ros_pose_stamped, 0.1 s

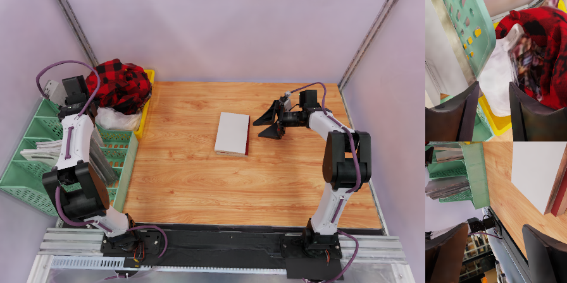R 396 -141 143, 22 90 -38, -8 -37 -93, 66. L 409 486 224, 58 58 -57, 81 -43 40, 31. Camera -168 13 939, 53 2 -85, 3 -100 -1
right_pose: {position: {x: 0.3959, y: -0.1414, z: 0.1432}, orientation: {x: -0.825, y: 0.096, z: -0.068, w: 0.553}}
right_gripper: {position: 0.0659}
left_pose: {position: {x: 0.4094, y: 0.4863, z: 0.2236}, orientation: {x: -0.708, y: -0.531, z: -0.461, w: 0.066}}
left_gripper: {position: 0.0314}

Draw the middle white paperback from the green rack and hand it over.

right_pose: {position: {x: 0.3976, y: -0.1430, z: 0.1426}, orientation: {x: -0.828, y: 0.098, z: -0.074, w: 0.547}}
right_gripper: {position: 0.0663}
left_pose: {position: {x: 0.4015, y: 0.4850, z: 0.2373}, orientation: {x: -0.711, y: -0.523, z: -0.461, w: 0.087}}
left_gripper: {position: 0.0308}
